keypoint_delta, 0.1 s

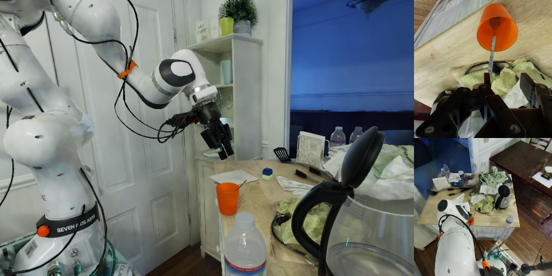R 54 189 662, 36 90 -24, 52 2 85, 44. Camera 384, -1 20 98, 100 4 0

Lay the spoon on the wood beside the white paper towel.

R508513498501497496505495483
